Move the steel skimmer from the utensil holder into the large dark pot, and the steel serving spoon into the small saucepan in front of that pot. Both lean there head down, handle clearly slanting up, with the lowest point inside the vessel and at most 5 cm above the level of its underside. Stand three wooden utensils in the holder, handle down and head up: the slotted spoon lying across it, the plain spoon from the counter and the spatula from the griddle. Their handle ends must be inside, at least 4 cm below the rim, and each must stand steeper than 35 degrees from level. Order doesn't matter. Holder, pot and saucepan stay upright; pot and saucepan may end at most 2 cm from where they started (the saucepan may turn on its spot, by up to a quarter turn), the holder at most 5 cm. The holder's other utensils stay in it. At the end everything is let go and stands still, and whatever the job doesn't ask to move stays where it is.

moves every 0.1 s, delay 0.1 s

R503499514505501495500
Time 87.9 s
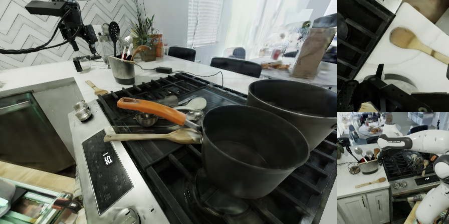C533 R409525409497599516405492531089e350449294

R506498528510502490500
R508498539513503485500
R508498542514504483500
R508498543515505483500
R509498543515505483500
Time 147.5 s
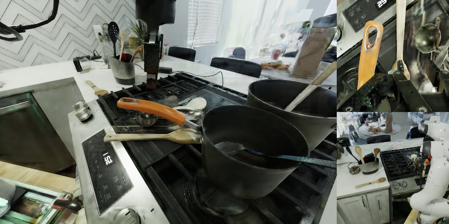C533 R487531327486599500499500600038e379455308

R489520485
R491507482
R492499482
R492496481
R492497480
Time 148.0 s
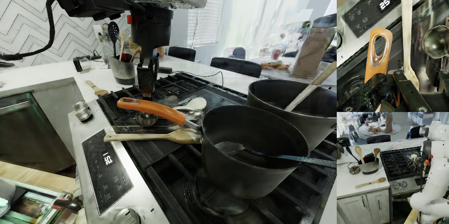C533 R485536322486599500503500600038e377454307

R492498478500497500500
R493499476500497500500
R494499475500496500500
R494499475500496500500
R495499475500496500500
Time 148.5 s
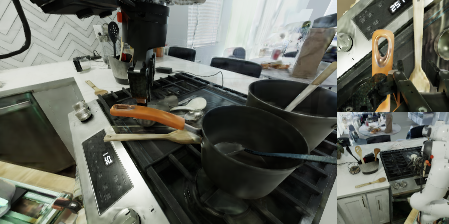C533 R484536314486599500503500600038e374453305

R496499476500496500500
R497499476500496499500
R498499477500496499500
R498499483500496500500
R498499489499496500500
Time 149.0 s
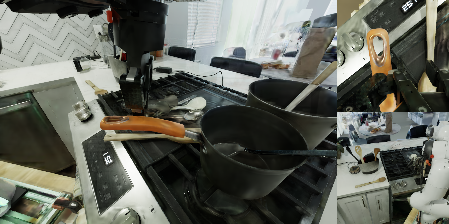C533 R484536306486599501503499600038e374453304

R499500508499496500500
R500502523499496500500
R507508531499497500500
R515515534
R521520531
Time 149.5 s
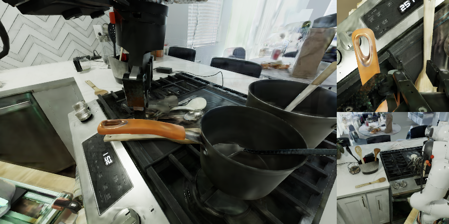C533 R484537312487599501501500600038e375453305

R524522525
R525519520
R521512513
R519508512
R518506511
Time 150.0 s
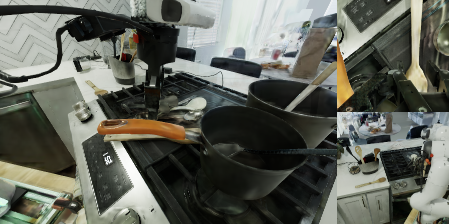C533 R489544319486599500501500600038e380455306

R517506511
R516506511
R515506510
R514506510
R514506510
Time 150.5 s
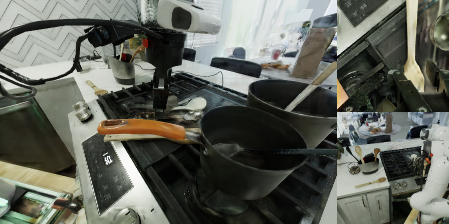C533 R492546322486599500501500600038e383457307

R513505509
R512504507
R510502505
R508501504
R507501504
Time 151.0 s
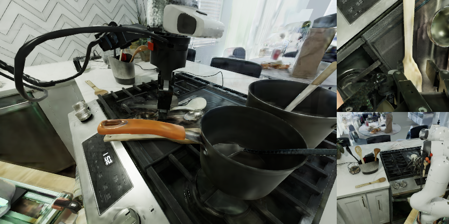C533 R494547323486599501501500600038e385458308

R507501504
R506501503
R504501501
hold
R499499498
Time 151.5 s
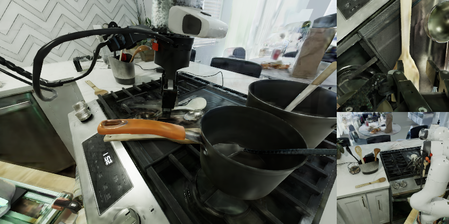C533 R496547325487599501500499600038e387459308

R497498497
R496498497
R497498498
R497499499
R498499499
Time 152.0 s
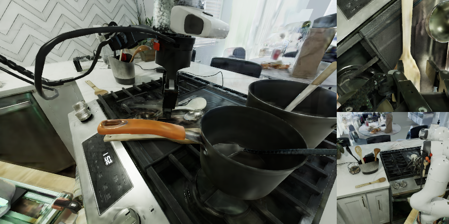C533 R496547324486599500500500600038e388459308

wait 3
R497509499
R496519499
R494529499
R495536500
R497539500
R497540500
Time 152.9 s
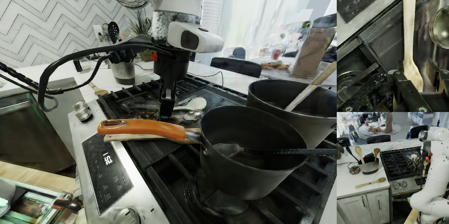C533 R494554324484599499500501600038e388459308

R498537500
R498534500
R499529501
R499525501
R500520501
